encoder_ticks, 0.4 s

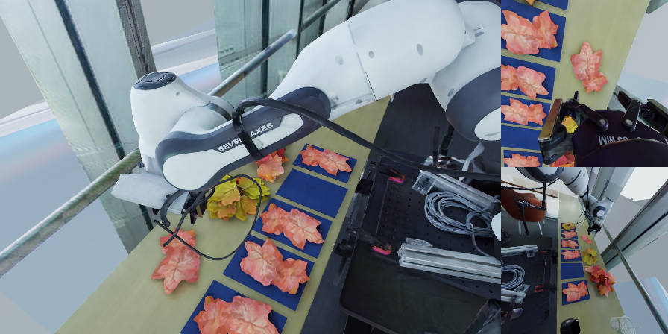R joints 35 63 -16 -59 18 125 92, 711 352 124, 6 6 -100, 96 27 7, 90. Camera 345 637 682, 37 -64 -68, -87 -50 0
2448,2759,1868,1374,2257,3468,3099,90

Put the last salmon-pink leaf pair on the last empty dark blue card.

2414,2781,1880,1343,2272,3539,3052,90
